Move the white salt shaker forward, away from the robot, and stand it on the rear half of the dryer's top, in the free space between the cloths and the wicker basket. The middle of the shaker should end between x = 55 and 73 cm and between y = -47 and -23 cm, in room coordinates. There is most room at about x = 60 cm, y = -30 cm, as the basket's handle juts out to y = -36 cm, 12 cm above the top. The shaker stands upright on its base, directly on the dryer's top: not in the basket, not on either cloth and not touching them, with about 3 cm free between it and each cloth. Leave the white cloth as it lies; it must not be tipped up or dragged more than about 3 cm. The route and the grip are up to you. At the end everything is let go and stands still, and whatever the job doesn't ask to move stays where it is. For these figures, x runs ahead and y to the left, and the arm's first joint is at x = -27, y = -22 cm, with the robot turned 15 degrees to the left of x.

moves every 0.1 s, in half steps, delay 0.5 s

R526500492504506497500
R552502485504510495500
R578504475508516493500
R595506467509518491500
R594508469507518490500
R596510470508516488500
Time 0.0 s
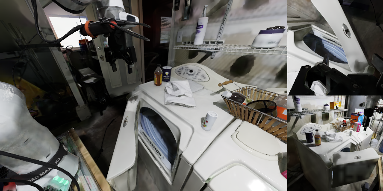C531 R472536355502600496413504550085e387456272

R598510471508516488500
R598510471508516488500
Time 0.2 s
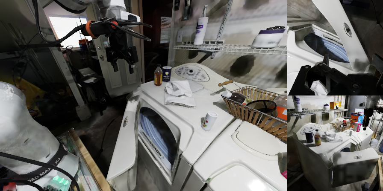C531 R475536354503600497415504552085e388456272

R599512469508516488500
R601512468506516487500
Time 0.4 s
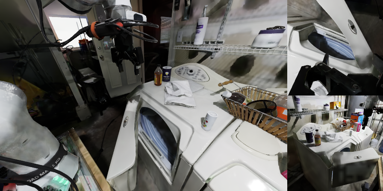C531 R481536351505600500418504557085e388455273

R599512469505516489500
R600514470505518489500
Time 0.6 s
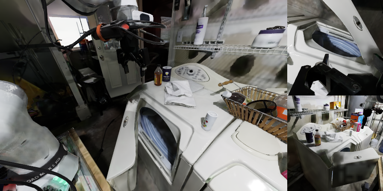C531 R487537349507600502421504561085e389455274

R603516469507518490500
R602516471505518489500
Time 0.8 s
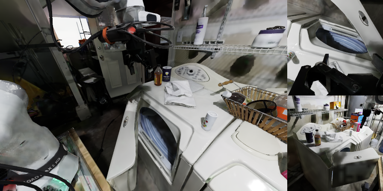C531 R492538348509600504423505564085e390454275

R603518469507518490500
R604520472508518488500
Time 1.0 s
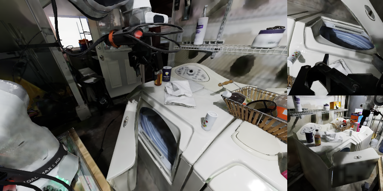C531 R500540344513599506427505568085e393453277

R601520473507518490500
R601524474507518490500
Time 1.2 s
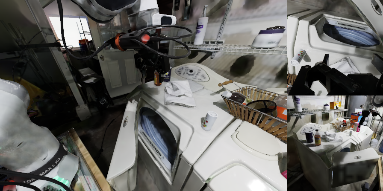C531 R507541342515599507431505572085e395453279

R601524477509520491500
R599526478511520492500
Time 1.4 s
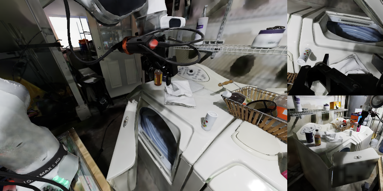C531 R514543340518598509434505575085e398452281

R600528476511520490500
R601532477510520489500
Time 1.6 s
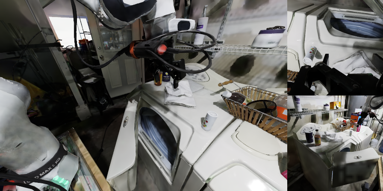C531 R520545337521597509438506578085e401452283

R600532476510518489500
R599536478509518491500
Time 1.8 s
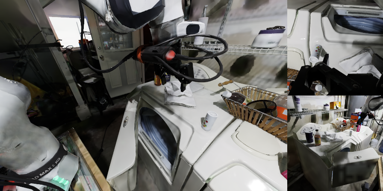C531 R525546335523597510440506580085e404451284

R599538478509516491500
R596538479507514490500
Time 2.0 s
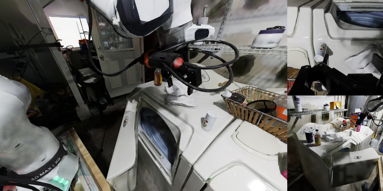C531 R533549333527596511446505584085e409451287

R577528483504510491500
R565526489503508493500
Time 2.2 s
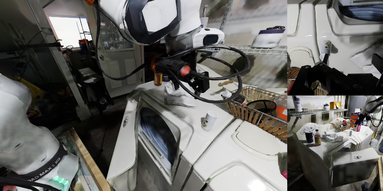C531 R539552330530595512451504587085e414451290

R555524495503506493500
R551522495503506493500
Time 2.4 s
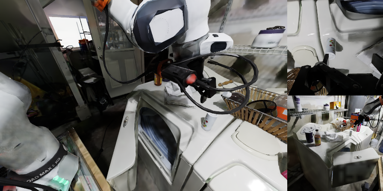C531 R545554329532594513456503590085e418452292

R545520495503504493500
R540516495501504494500
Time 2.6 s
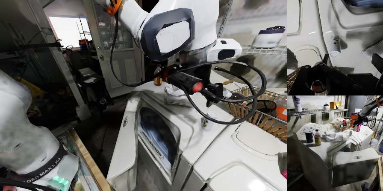C531 R549557328534593514459502591085e422453295

R536512495501502494500
R533508496
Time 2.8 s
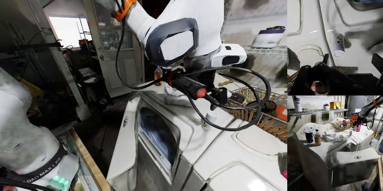C531 R554560327536592514463501593085e426454298

R530508497503502495500
R530508497
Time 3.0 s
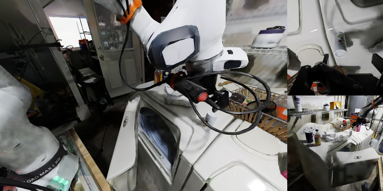C531 R557562326538592514465500594085e429455299

R529506498
R525502499
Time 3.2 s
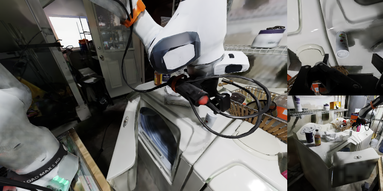C531 R558564326538591514466500594085e430455300

R522498501
R517496501
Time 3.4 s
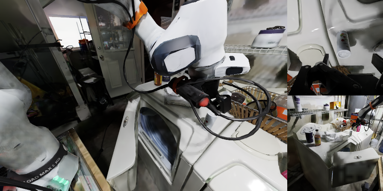C531 R560565326539591513467500594085e432456302

R515494501
R515494501
